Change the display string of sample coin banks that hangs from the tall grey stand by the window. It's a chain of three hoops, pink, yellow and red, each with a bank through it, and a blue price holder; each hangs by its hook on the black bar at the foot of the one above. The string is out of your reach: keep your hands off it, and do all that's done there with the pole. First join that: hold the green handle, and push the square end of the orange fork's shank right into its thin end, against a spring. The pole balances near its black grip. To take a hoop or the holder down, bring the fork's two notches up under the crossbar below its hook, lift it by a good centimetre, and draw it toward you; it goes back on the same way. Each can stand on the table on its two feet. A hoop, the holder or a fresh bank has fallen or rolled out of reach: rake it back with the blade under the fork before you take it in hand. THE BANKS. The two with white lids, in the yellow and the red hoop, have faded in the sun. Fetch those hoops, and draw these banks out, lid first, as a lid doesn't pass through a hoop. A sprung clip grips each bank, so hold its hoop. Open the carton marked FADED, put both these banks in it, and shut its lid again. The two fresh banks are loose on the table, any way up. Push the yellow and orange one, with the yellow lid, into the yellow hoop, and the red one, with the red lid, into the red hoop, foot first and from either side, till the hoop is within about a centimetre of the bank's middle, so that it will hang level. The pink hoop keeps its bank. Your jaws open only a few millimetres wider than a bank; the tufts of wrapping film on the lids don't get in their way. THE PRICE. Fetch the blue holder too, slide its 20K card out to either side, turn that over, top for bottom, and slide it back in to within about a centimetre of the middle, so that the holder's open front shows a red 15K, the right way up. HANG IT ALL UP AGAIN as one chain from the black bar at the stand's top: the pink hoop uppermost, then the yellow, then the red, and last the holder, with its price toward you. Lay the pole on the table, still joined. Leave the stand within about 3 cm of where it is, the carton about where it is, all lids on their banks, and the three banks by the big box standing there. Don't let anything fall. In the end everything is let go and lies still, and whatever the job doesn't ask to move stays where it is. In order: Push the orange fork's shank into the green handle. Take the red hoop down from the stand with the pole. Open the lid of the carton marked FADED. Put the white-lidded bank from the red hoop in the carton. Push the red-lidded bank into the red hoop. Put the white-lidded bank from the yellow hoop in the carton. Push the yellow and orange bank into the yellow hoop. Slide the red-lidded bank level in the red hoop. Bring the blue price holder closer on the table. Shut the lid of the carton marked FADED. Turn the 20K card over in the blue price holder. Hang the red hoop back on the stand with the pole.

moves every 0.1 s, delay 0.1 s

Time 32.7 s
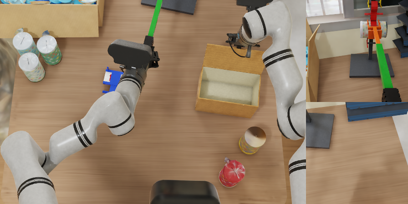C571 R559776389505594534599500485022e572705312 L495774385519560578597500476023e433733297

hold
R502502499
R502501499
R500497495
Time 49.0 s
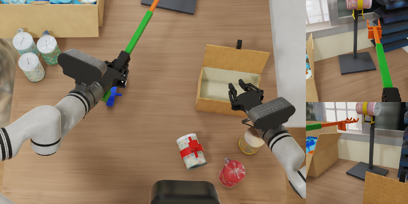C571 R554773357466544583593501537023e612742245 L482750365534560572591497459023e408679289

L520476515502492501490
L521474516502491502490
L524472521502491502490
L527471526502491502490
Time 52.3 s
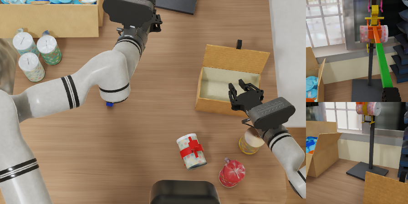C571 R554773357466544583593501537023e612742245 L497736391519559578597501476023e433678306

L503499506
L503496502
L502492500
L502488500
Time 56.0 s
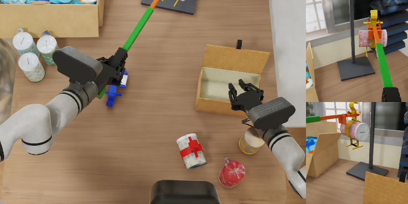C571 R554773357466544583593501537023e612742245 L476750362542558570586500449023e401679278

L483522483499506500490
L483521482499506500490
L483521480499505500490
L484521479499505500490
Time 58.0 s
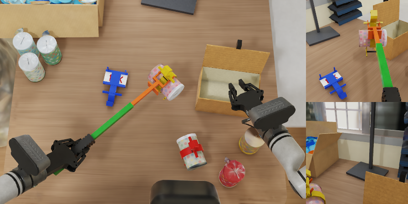C571 R554773357466544583593501537023e612742245 L453784313560560553565502424023e392693238

L498512472e504509479
L498512469500502498490e505510477
L499512472
L501517481
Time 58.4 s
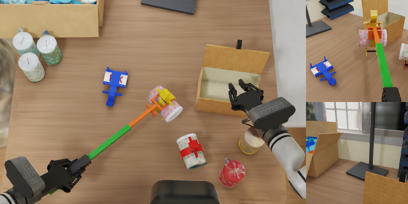C571 R554773357466544583593501537023e612742245 L450790303562560551563502422023e393696232

L502522486499500498490
L502517491
L505513498
L506514500
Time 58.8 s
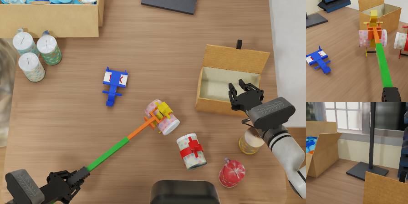C571 R554773357466544583593501537023e612742245 L450798299562560551563501422023e394701230

L505511500
L505506502
L504507500
L504508500
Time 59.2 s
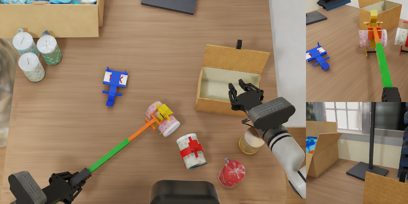C571 R554773357466544583593501537023e612742245 L450802300562560551563501422023e395706230

L504507500
L504505500
L504505500
L504506500
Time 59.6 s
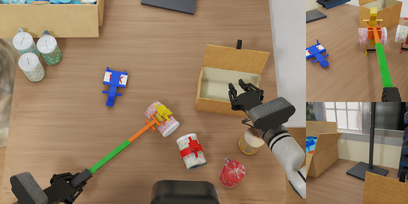C571 R554773357466544583593501537023e612742245 L450805300562560551563501422023e395709230

L503506500
L504504500
L504501500
L504499499
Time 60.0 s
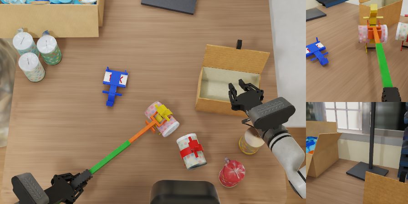C571 R554773357466544583593501537023e612742245 L450806300562560551563501422023e395710231

L503499499
L503499499
L503499499
L502499500
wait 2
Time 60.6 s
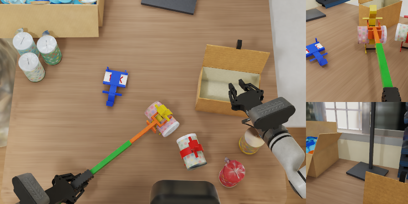C571 R554773357466544583593501537023e612742245 L451806300563559551563500422023e395710231

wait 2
L496501499
L492501498
L489501495
L489499492
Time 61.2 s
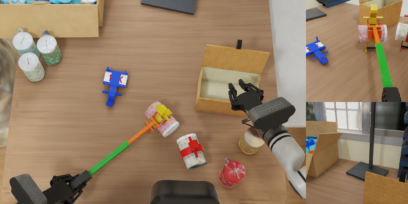C571 R554773357466544583593501537023e612742245 L449806299563559551563500422023e395710230

L486500489
L484500488
L477500484
L472500481
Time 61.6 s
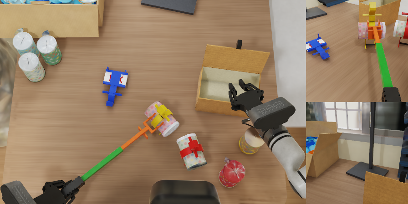C571 R554773357466544583593501537023e612742245 L443806294563559551563500422023e396710228

L476500484
L478502502501494499490
L474504518501490499490
L475506521501489499490
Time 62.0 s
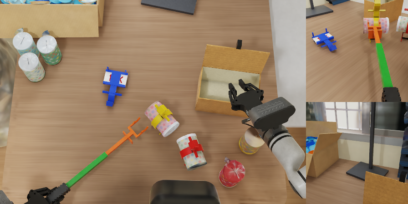C571 R554773357466544583593501537023e612742245 L430808294558559556570500428023e396711228

L480505526501490499490
L481507529500490499490
L480506533501489500490
L487504522501492500490e504511500
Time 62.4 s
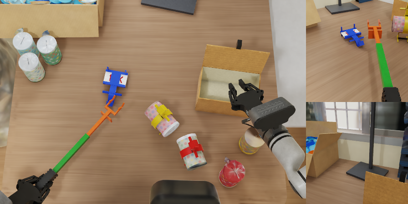C571 R554773357466544583593501537023e612742245 L423810305550558565579500439023e397716229

L487505521501492500490e504512500
L483509525500490500490
L480508531500489500490
L487503523501493500490
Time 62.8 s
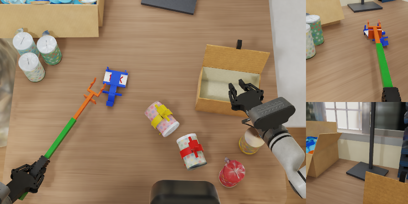C571 R554773357466544583593501537023e612742245 L417813315541557571586499450023e399721231

L489510517501494500490
L489517515500494500490
L491516516500494499490
L497508510501497499490
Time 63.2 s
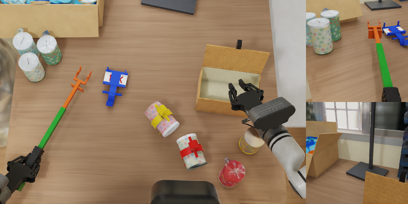C571 R554773357466544583593501537023e612742245 L413818320536557573590499456023e400725234

L499509504
L500511502
L501512501
L503509501
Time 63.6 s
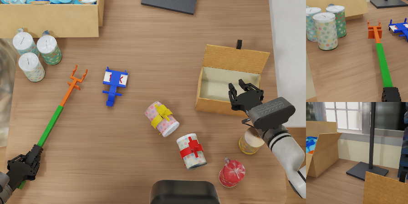C571 R554773357466544583593501537023e612742245 L412823320536557574590499457023e402730237

L501508501
L501506501
L501506501
L501506501
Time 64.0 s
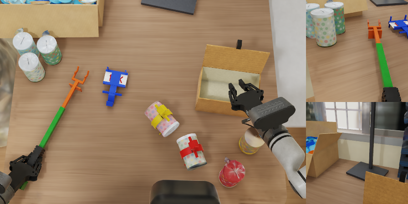C571 R554773357466544583593501537023e612742245 L412826320536557574590499457023e404733239

L501507501
L502504500
L501501500
hold
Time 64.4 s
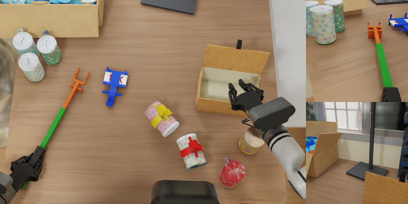C571 R554773357466544583593501537023e612742245 L413827321536557574590499457023e404735240

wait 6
L499500500500500500520
L499500500500500500520
L499500500500500500517
hold
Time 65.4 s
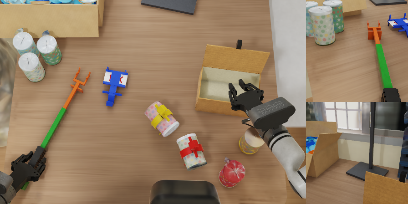C571 R554773357466544583593501537023e612742245 L413827321536556574590499457041e404735240

hold
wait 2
L497494492
L493488485
L487483476
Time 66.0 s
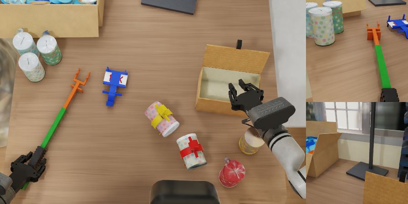C571 R554773357466544583593501537023e612742245 L411823317537556574590499456041e403731236

L486480473
L504480483500504500515
L522481495501508500515
L525485500502508500510
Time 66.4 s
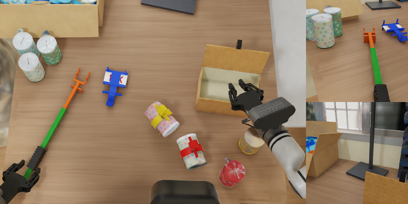C571 R554773357466544583593501537023e612742245 L414816313541555573588499452054e401726232

L524496498501507500500
L531503500501507499500
L538504503501508499500
L524502502500505499500
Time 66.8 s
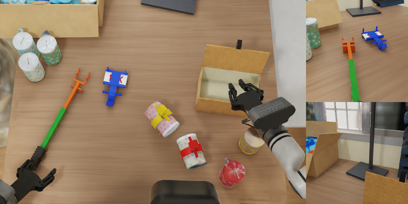C571 R554773357466544583593501537023e612742245 L426815312549553569582499443056e401725231

L523502502501504499500e505507498
L530504501501505499500e507510497
L541505501501507498500
L524504501501504499500
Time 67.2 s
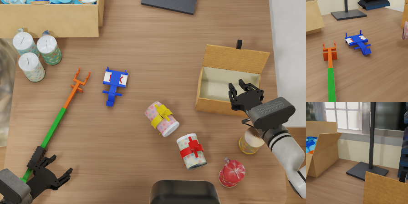C571 R554773357466544583593501537023e612742245 L438817313555552566577499437056e402728232

L524502502501504499500
L531503501501506499500
L540503501501508498500
L524502501501504499500
